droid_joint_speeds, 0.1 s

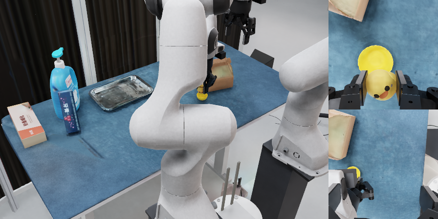R joints 1 -40 0 -153 1 112 45, 330 -243 298, -2 1 -100, -100 0 2, 85. L joints -34 25 -11 -121 6 145 -9, 408 -161 65, -2 -1 -100, -100 -9 2, 30. Camera -517 652 890, 66 -44 -61, -56 -83 0

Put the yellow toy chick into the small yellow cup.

[0.00, 0.00, 0.00, 0.00, 0.00, 0.00, 0.00, 0.00, 0.04, 0.00, -0.04, 0.00, 0.03, 0.00, -0.02, 1.00]
